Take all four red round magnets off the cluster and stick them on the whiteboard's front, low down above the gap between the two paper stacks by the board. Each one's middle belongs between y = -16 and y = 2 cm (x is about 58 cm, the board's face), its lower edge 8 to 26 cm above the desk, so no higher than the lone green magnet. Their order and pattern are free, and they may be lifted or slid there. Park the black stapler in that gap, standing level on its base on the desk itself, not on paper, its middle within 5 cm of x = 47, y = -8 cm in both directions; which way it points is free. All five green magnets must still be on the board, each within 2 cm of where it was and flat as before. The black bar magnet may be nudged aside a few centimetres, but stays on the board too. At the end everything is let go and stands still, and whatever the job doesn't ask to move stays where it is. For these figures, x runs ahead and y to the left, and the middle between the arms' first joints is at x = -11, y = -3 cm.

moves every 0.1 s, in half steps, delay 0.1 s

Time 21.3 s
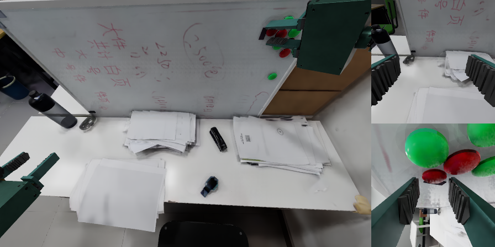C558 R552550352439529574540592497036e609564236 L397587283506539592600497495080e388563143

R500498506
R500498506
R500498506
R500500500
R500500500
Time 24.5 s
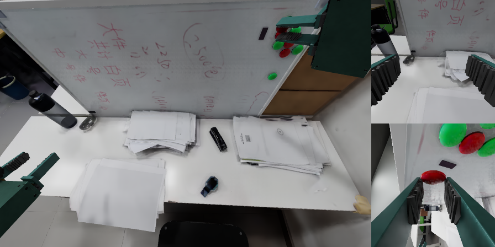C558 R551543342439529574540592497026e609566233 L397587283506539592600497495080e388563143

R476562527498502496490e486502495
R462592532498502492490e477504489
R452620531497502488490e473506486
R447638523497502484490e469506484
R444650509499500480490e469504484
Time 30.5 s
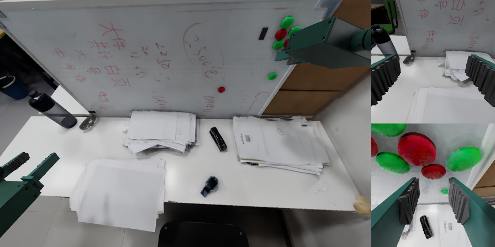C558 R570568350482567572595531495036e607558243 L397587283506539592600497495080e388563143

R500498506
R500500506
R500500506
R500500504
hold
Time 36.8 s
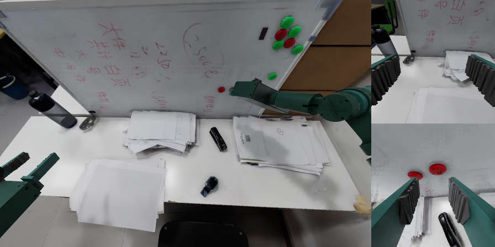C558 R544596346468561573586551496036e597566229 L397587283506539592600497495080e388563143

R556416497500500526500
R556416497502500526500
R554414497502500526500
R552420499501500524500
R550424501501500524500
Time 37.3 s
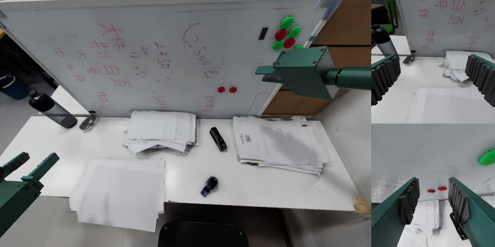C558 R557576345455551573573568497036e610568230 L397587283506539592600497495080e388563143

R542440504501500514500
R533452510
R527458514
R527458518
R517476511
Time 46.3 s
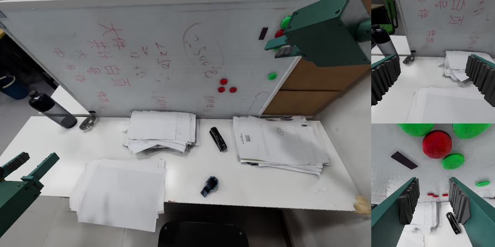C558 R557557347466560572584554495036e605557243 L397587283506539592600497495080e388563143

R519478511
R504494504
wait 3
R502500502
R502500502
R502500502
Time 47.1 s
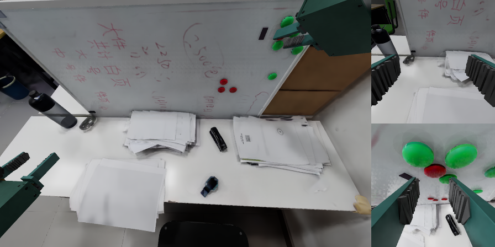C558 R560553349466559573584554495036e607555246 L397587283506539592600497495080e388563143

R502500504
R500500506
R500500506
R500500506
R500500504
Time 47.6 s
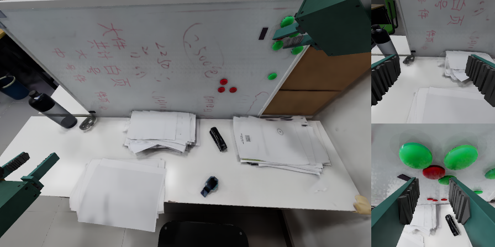C558 R560554350466560572584554495036e607554247 L397587283506539592600497495080e388563143

R500500504
R500500506
R500500506
R500500504
R502500504
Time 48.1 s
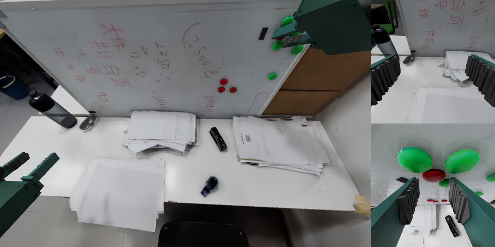C558 R560554351466560572584554495036e607554247 L397587283506539592600497495080e388563143

R502500506
hold
hold
hold
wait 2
R500500500502500500479
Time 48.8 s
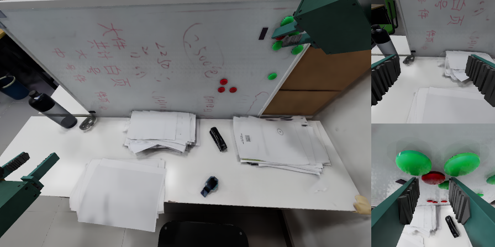C558 R560554351465560572584554495036e607553247 L397587283506539592600497495080e388563143

R500500500502500500479
R500500500500500500488
R500500500500500500491
R500500500500500500491
R500500500500500500491
R499502490
R497504480
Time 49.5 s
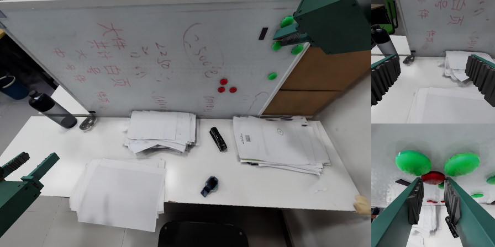C558 R560553351466559573584554496025e607554247 L397587283506539592600497495080e388563143

R499504484
R498474460
R496446432
R497464456
R499492490
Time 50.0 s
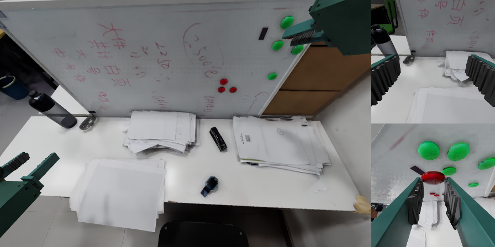C558 R560547341466559573584554496025e607555245 L397587283506539592600497495080e388563143

hold
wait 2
R496510504e496504494
R485534517500500504490e483514485
R470566528e468524470
R458598531498500504490e456530459
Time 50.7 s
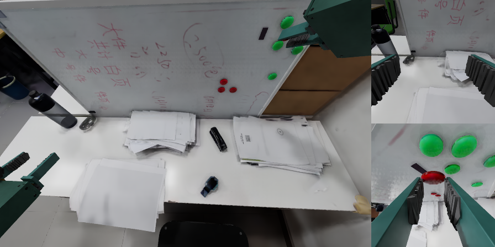C558 R557554344465558573583555496025e603558242 L397587283506539592600497495080e388563143

R451622527e447532449
R449640515e444532441
R446642501500502498490e446528441
R449628489e453522447
R459602482498498498490e464514458
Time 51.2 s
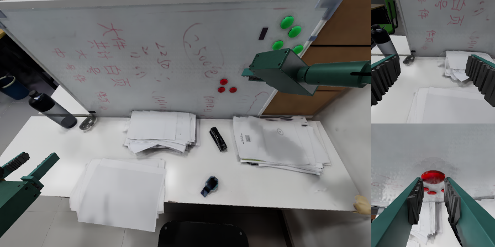C558 R543588348465558573583555495025e591564230 L397587283506539592600497495080e388563143

R473562486e479506475
R490522495e491502490
hold
hold
hold
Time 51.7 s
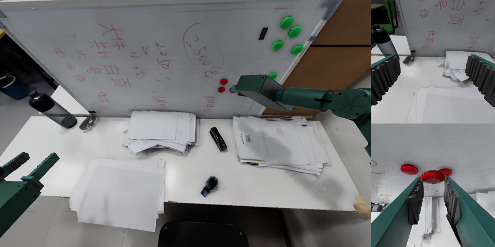C558 R540596346465560572583555495025e587566226 L397587283506539592600497495080e388563143

hold
R501500512502500498490
R501500524
R502498528
R501498520
R501498512
R501500510
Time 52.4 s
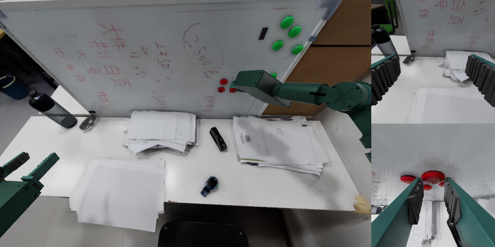C558 R540596350465559573584554496025e588564229 L397587283506539592600497495080e388563143

R501500510e517496513
R500500508e519496513
R502500504500502498514
R500500500500502500511
R498500500500500500505
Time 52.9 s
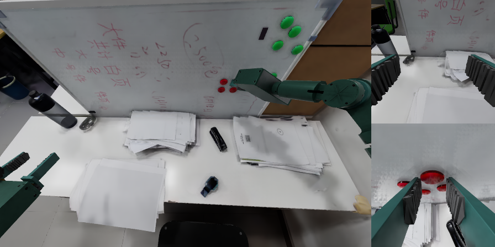C558 R541596352466559573584554495034e589563231 L397587283506539592600497495080e388563143

hold
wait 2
R499488480
R500476460
R509464445500500500512
R520452439500500500512
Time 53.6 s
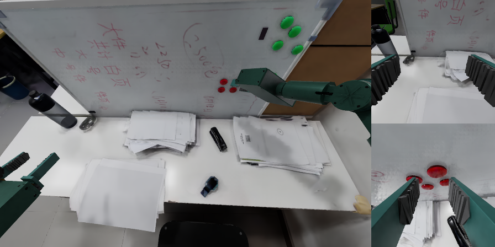C558 R541591347466559573584554495039e589565228 L397587283506539592600497495080e388563143

R528448436498500500521e528524472
R532446438498500500516e533520480
R535446442500500498524
R535446440500500500516
R520468465500500500508
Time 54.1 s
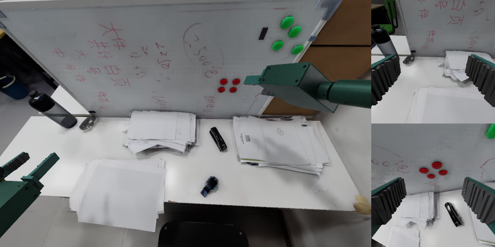C558 R549577331466559573584554495075e594570221 L397587283506539592600497495080e388563143

R506494492
hold
hold
hold
hold
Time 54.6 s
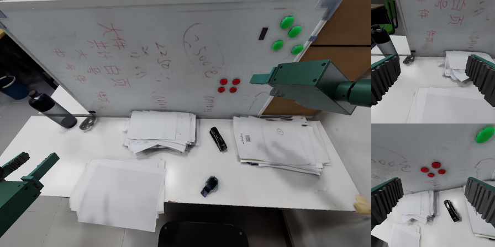C558 R550574328466559573584554495079e595571220 L397587283506539592600497495080e388563143

hold
hold
hold
hold
hold
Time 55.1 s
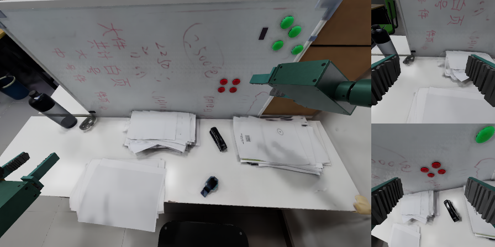C558 R550574328466559573584554495079e595571220 L397587283506539592600497495080e388563143

hold
hold
hold
hold
hold
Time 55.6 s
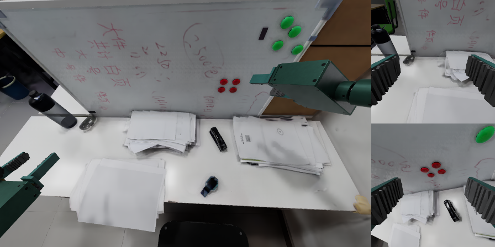C558 R550574328466559573584554495079e595571220 L397587283506539592600497495080e388563143

done
